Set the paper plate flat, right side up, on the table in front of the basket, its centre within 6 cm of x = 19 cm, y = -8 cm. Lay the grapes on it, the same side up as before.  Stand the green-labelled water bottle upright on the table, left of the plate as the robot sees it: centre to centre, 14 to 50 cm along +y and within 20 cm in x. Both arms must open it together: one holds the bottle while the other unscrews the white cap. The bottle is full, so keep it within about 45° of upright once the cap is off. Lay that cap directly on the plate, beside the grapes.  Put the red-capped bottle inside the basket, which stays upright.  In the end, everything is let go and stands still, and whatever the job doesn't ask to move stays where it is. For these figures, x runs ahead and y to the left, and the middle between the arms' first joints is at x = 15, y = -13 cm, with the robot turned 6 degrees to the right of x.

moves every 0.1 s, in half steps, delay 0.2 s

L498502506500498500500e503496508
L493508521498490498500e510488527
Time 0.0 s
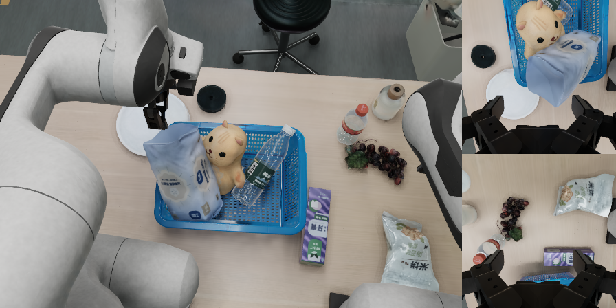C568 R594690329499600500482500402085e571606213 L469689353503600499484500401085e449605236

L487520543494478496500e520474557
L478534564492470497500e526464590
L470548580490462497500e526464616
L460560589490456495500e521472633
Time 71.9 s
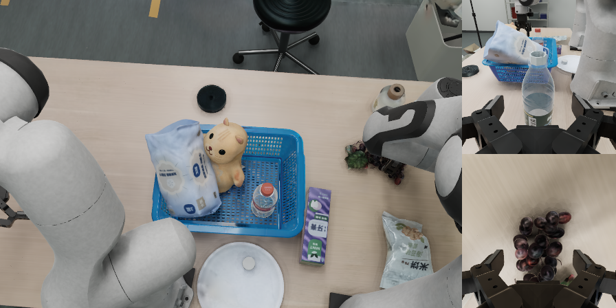C568 R607755351500600499445500416085e583604283 L398720318594534502502500400085e420616310

R500518502
R500510504
R500512502
R500518502
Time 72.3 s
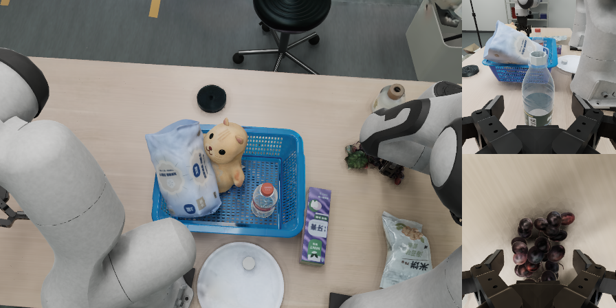C568 R607759351500600500445500416085e583606286 L398720318594534502502500400085e420616310

R502520502
R502516502
R500508502
R500504502
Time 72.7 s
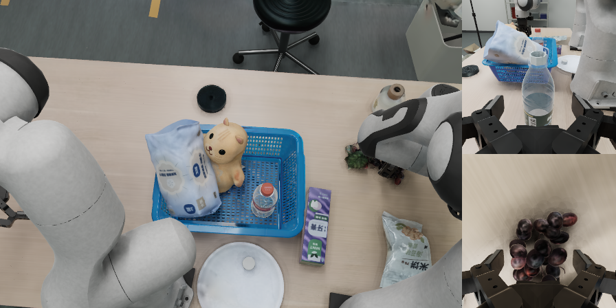C568 R607762351500600500445500416085e584608289 L398720318594534502502500400085e420616310

hold
hold
hold
R500502500500500500460
R500502500500500500460
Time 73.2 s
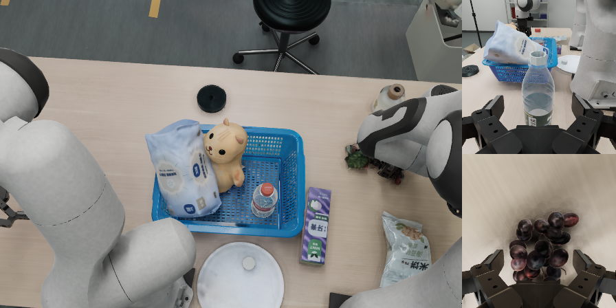C568 R607763351500600500445500416085e584608290 L398720318594534502502500400085e420616310

R500502500500500500460
R500500502500500500460
R500502498500500500460
R500502498500500500460
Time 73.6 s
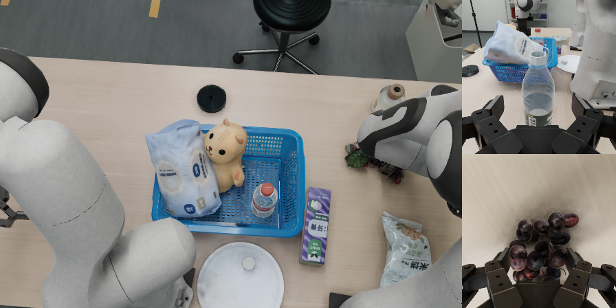C568 R607762351500600500445500416065e584608290 L398720318594534502502500400085e420616310

R500484498500500500460
R500468498
R498434498
R496410498
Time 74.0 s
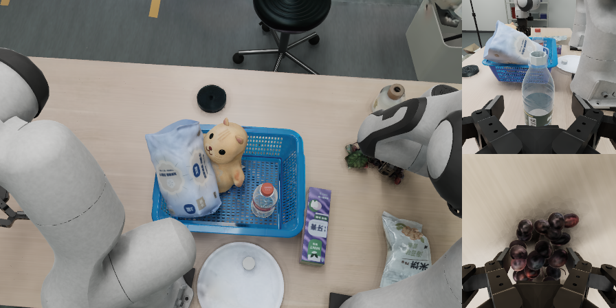C568 R607762351500600500445500416065e584607288 L398720318594534502502500400085e420616310

R487400491
R481400485
R475402482
R475400482
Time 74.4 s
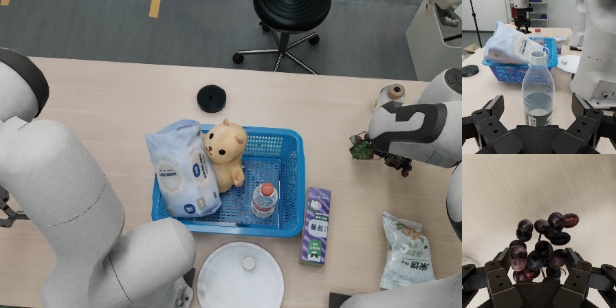C568 R605745351500600500446500416065e583601272 L398720318594534502502500400085e420616310

R477402482
R477402482
R487442489
R498480494
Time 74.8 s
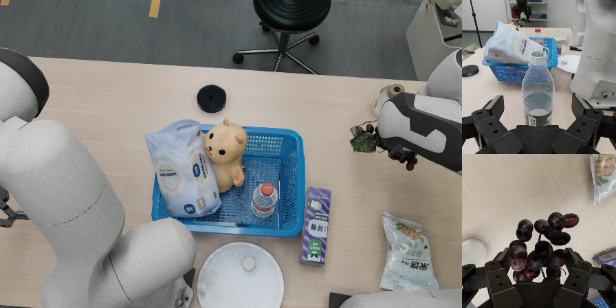C568 R601728348500600500446500416065e583597253 L398720318594534502502500400085e420616310

R504508500
hold
R500492500
R500492498
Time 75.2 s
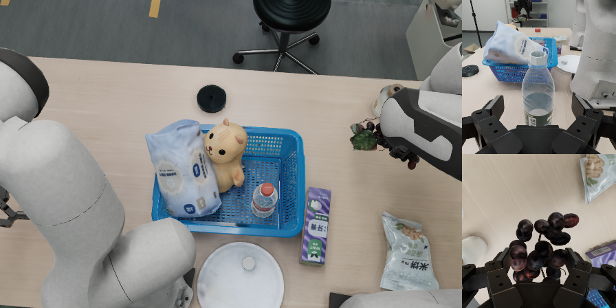C568 R599721347500600500445500416065e583597247 L398720318594534502502500400085e420616310

R500496498
hold
hold
hold
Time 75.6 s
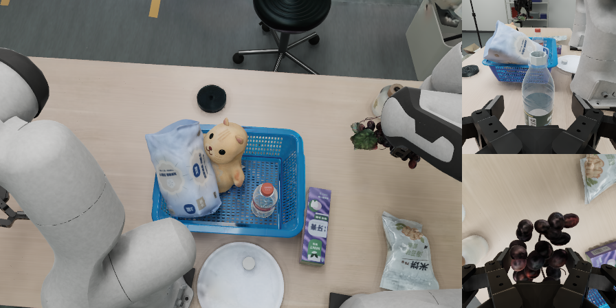C568 R599720347500600500445500416065e583597246 L398720318594534502502500400085e420616310

hold
R489496493500492500490
R477494484500486500490
R456490467500476500490
R445486460500468500490
R439486456500466500490
R443486458500468500490
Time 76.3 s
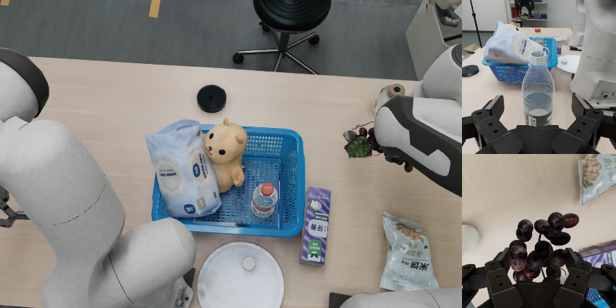C568 R593719343500600500458500409065e583598240 L398720318594534502502500400085e420616310

R445488458500468500490
R443486460500468500490
R443486460500468500490
R443486458500468500490
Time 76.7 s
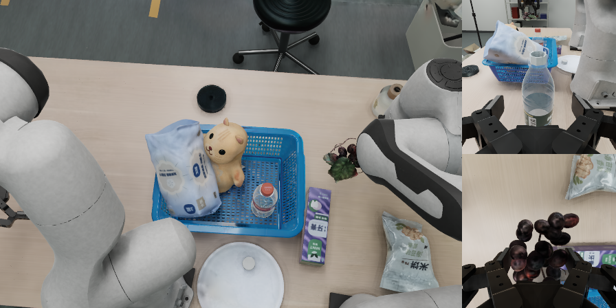C568 R580716334500600500481500402065e585600228 L398720318594534502502500400085e420616310

R443486458498468500490
R441486458498468500490
R441488460500466502490
R443490458500462502490
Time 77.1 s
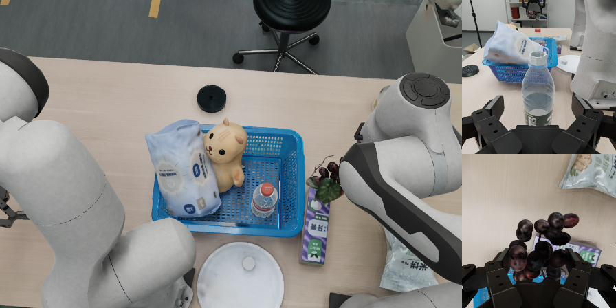C568 R570714327501600500503500400065e588603219 L398720318594534502502500400085e420616310

R447494458500462500490
R447494460500462500490
R449498463500462500490
R453500463498462502490
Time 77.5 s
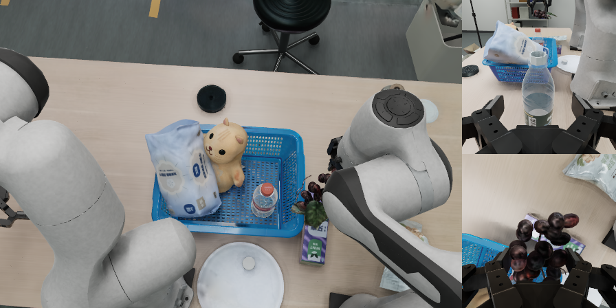C568 R558712319501600500530500405065e594607212 L398720318594534502502500400085e420616310

R456502467498462500490
R456502467500462500490
R456502467500462500490
R457502465500462502490
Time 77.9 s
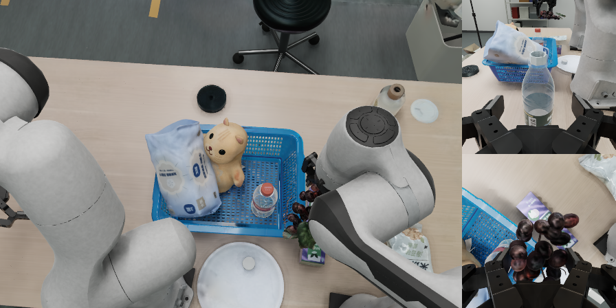C568 R547712311500600500559500419065e602610212 L398720318594534502502500400085e420616310

R460504467500462500490
R458504469500462500490
R456504469500462500490
R456504469498462500490
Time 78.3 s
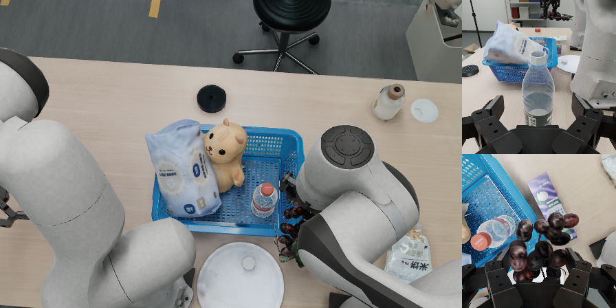C568 R538713304500600501580500440065e607611214 L398720318594534502502500400085e420616310

R456504469498462500490
R456504469498462500490
R456504471500462500490
R458506469500462500490
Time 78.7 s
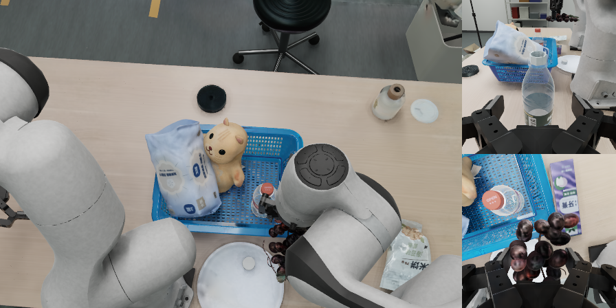C568 R529714297500600500594500466065e611610220 L398720318594534502502500400085e420616310

R456508469500462500490
R458512467498462500490
R458518467498462500490
R458524467500462500490
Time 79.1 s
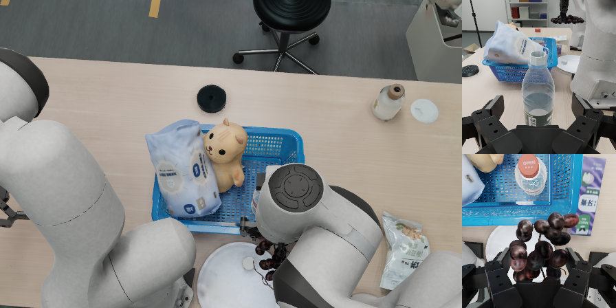C568 R521715291500600501600500490065e611608225 L398720318594534502502500400085e420616310

R460532467500462500490
R459536465500462500490
R463546464498464500490
R465550464498464500490
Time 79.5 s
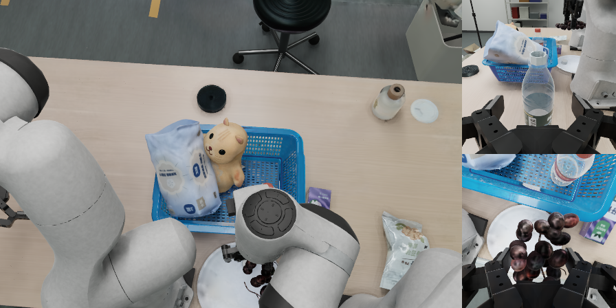C568 R512720283500600501597500523065e606603235 L398720318594534502502500400085e420616310

R469556464500466500490
R468556466500468502490
R472558468500468500490
R474560470498472500490
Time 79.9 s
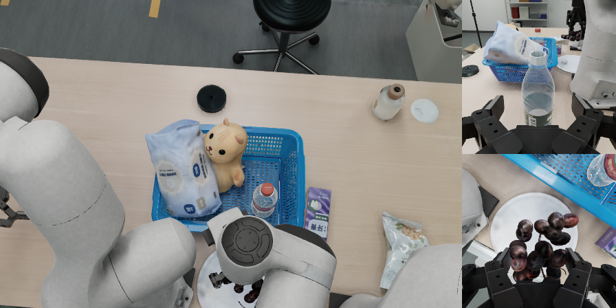C568 R506729277500600500589499545065e596599242 L398720318594534502502500400085e420616310

R478564477498478500490
R483566483500484500490
R492542495500492500490
R494536498
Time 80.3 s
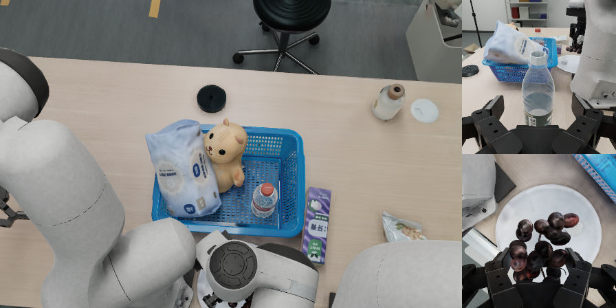C568 R501743270500600500577500564065e578597249 L398720318594534502502500400085e420616310

R496534500
R500546500
R498532500
R496518502
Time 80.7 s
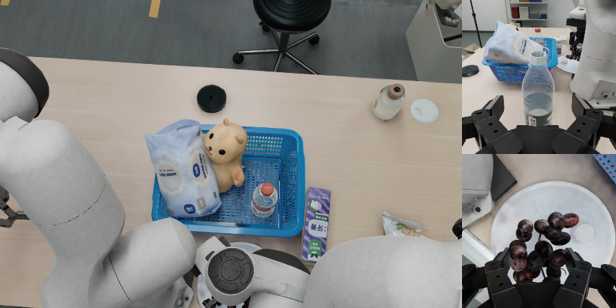C568 R500750269500600500576500565065e567598251 L398720318594534502502500400085e420616310

R498518500
R500524500
R498522500
R496514502
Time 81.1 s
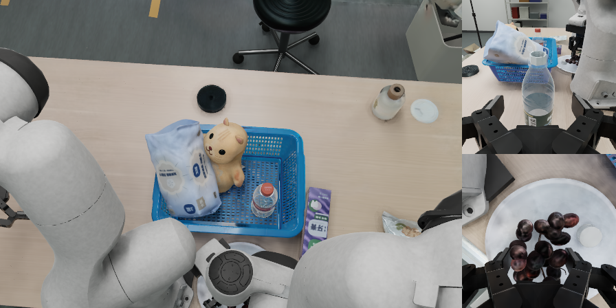C568 R500756269500600500576500566065e559599254 L398720318594534502502500400085e420616310

R498514500
R500516500
R498514500
R500510500
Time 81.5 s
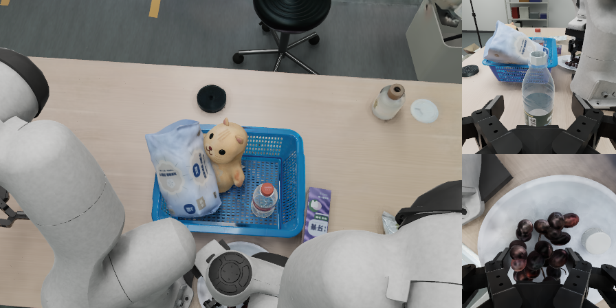C568 R500759269500600500576500565065e554601255 L398720318594534502502500400085e420616310

R500506500
hold
hold
R500502500500500500516
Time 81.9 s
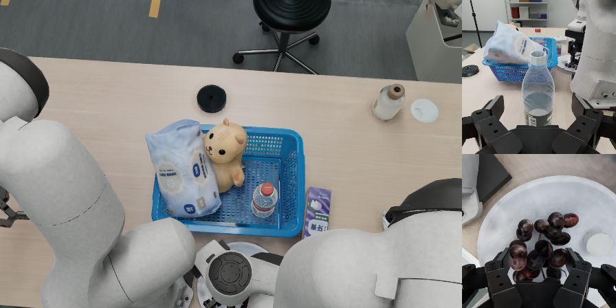C568 R500761269500600500576500566065e552601256 L398720318594534502502500400085e420616310

R500502500500500500516
R500502500500500500516
R500500500500500500510
R500474500
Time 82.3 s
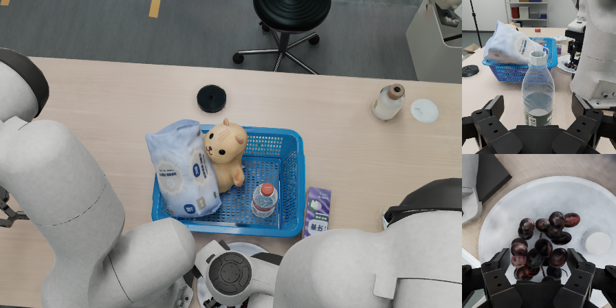C568 R500761269500600500575500566070e552601256 L398720318594534502502500400085e420616310

R500450500
R502410500
R506390498
R506428498
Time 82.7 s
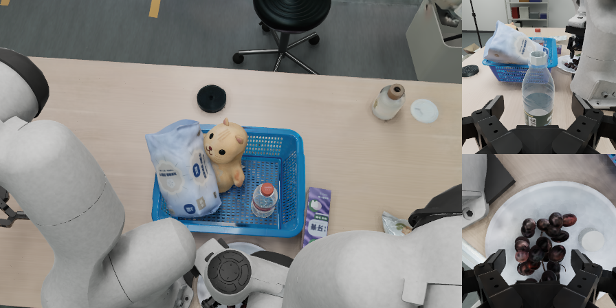C568 R499754270500600500576500566080e560599253 L398720318594534502502500400085e420616310

R504478498
R502516498
R496506500
R500494500
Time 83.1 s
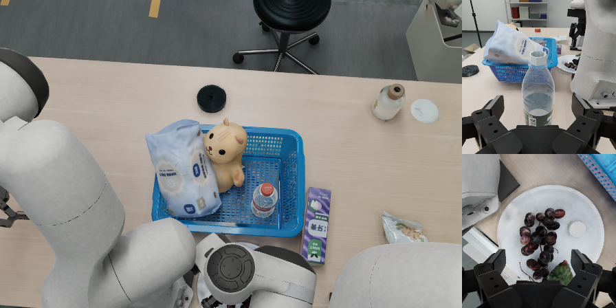C568 R500743269500600500576500565080e578597248 L398720318594534502502500400085e420616310

R504496498
hold
hold
hold
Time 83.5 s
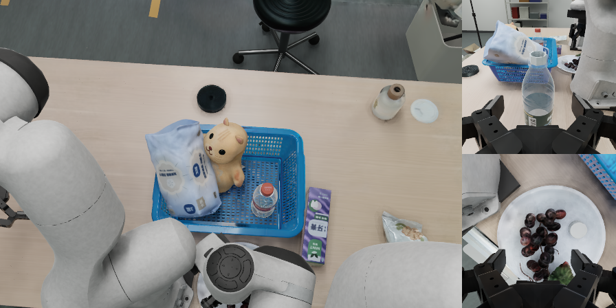C568 R500743269500600500576500566080e577597249 L398720318594534502502500400085e420616310

hold
hold
hold
hold
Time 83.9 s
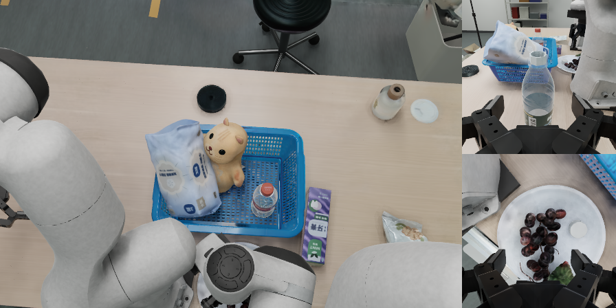C568 R500743269500600500576500566080e577597249 L398720318594534502502500400085e420616310

hold
hold
hold
hold
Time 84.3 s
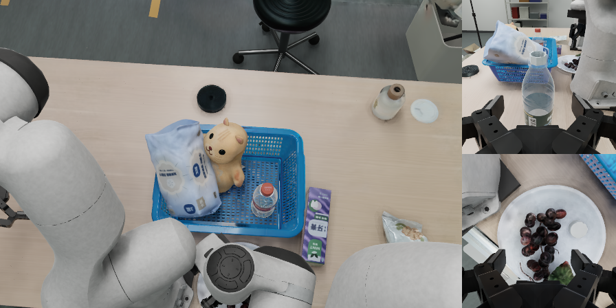C568 R500743269500600500575500566080e577597249 L398720318594534502502500400085e420616310

hold
hold
hold
hold
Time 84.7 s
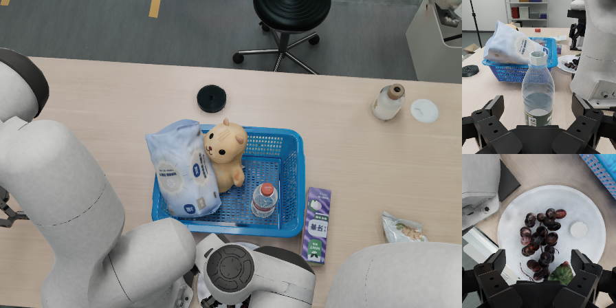C568 R500743269500600500575500566080e577597249 L398720318594534502502500400085e420616310

done
